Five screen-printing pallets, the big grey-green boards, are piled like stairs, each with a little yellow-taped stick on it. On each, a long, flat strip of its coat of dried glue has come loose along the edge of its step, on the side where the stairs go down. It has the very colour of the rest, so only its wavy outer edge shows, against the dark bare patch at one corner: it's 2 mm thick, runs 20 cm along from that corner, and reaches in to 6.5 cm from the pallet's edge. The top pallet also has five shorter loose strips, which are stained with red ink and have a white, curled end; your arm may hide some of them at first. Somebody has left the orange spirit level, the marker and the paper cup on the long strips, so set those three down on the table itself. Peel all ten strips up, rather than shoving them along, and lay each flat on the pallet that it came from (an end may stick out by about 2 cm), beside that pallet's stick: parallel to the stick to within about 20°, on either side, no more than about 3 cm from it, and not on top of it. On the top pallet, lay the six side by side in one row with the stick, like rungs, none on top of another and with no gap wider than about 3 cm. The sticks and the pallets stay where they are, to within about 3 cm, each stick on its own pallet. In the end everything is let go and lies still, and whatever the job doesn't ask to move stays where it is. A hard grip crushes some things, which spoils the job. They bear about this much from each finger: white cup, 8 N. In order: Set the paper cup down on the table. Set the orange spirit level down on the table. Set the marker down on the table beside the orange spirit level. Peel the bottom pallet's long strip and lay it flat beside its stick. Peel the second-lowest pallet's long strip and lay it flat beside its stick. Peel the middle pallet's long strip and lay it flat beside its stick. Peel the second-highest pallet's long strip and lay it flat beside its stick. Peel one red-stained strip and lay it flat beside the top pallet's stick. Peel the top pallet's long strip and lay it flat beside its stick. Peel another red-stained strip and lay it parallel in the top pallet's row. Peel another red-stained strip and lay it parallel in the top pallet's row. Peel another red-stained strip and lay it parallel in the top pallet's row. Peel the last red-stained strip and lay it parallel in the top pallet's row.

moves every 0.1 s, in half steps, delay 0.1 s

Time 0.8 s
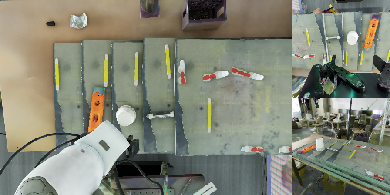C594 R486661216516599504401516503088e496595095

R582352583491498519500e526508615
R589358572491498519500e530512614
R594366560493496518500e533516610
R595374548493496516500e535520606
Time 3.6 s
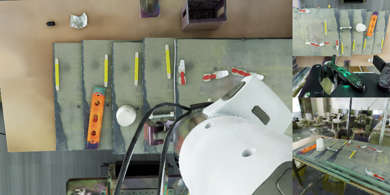C594 R521618230500600500400500499088e508600126

R474568534e489496489
R463598547e487494485
R451626551e482490477
R445650546e480488471
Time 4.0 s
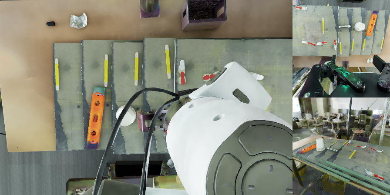C594 R517626235499600499400499498088e507600126

R438670534e478486463
R435686518e475484456
R432696497504504496500e474480448
R432700474504504496500e476478439
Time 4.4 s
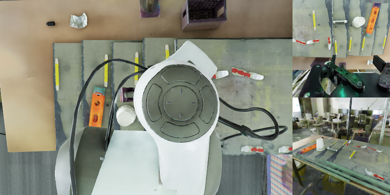C594 R507651243499600498400499497088e505600126

R433700450504504496500e478478435
R437698430506506498500e481478431
R444690414506506498500e483478429
R451680401506506500500e485478431
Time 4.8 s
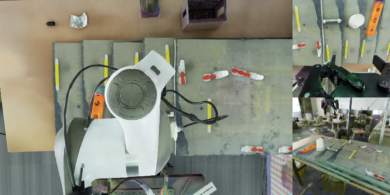C594 R496681241500600497400500497088e502599123

R457664393506506500500e487480433
R463644390508506499500e490482435
R467622394508504497500e492484438
R473596402508504497500e494484442
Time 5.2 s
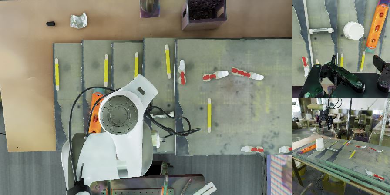C594 R489707229499600497400499498088e501598120

R480570417508504497500e497486448
R490542437508504499500e499488454
R499518458508504499500e501490460
R502502474508504499500
